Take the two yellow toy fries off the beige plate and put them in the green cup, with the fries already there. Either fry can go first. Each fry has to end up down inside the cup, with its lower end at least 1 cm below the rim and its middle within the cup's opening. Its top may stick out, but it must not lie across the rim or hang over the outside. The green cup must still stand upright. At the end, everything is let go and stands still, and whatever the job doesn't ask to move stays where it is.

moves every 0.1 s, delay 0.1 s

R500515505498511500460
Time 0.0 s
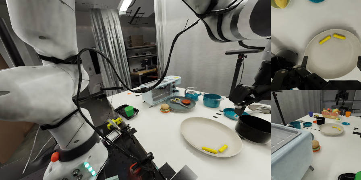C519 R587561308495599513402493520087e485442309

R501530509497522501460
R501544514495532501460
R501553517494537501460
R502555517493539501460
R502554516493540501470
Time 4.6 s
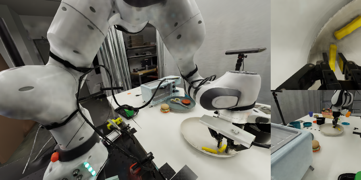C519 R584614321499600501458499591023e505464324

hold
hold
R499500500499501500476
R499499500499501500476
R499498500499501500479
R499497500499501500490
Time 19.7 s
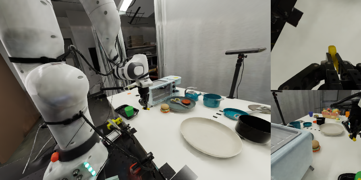C519 R501585383498600499547502588010e455431327

R433498560501502498490
R435501561501503498490
R444504556501503498490
R452506550501503498490
R472506534500503498490
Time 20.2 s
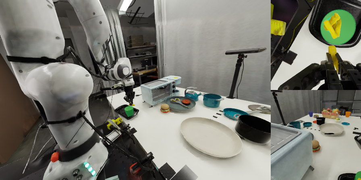C519 R476585404498600500547501588010e450432333

R487504521500503498490
R498501511
R502499507
R502497505
R502497505
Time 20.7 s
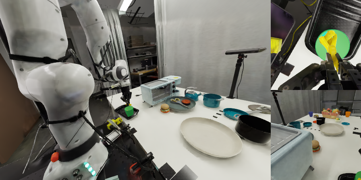C519 R470587409499600499548501588010e450434338

R501497504
R500498502
hold
hold
hold
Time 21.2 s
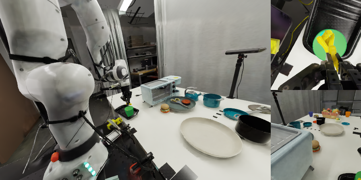C519 R471586411500600500549500587010e450434338

hold
hold
hold
R495511502
R490523506
R490534505
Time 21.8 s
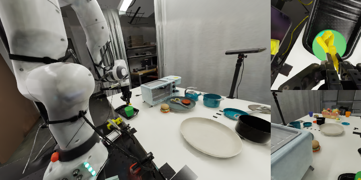C519 R470587411500600500549500587010e450434339

R492542503
R497540502
R500536503
R502524504
R501514505
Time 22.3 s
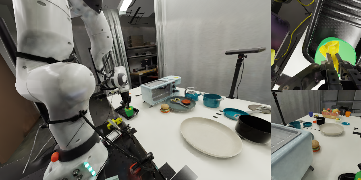C519 R468599411500600500549500587010e453439348

R501507505
R500503504
R500501503500500500514
R500500502500500500514
R500485501500500500514
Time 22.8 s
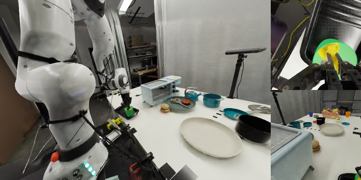C519 R468600412500600500549500587014e454440350

R500470501500500501506
R502450498
R504432494
R513431487
R521437479
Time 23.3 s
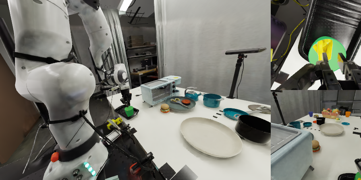C519 R470590414501600501550499586024e451437344

R517457477499498501540
R509476478499498501540
R501490482499498502540
R496497486498497502540
R496498488498497502540
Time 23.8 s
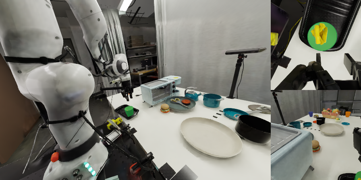C519 R475577411502600501551498586051e448431331

R497497490499498502531
R498496492499498502522
R499496494500499501512
R499496496
R499498498
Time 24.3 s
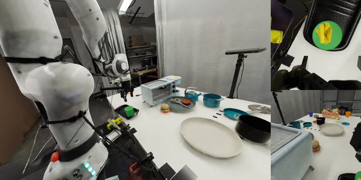C519 R475577409500600500549500587087e447431330

hold
hold
hold
R501501502
R501501502
R501501502
R501501502
R501501502
R501501502
R501501502
R501501502
R501501502
R501501502
R500501502
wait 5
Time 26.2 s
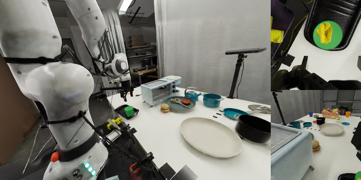C519 R474577409500600500549500587087e447431329

done
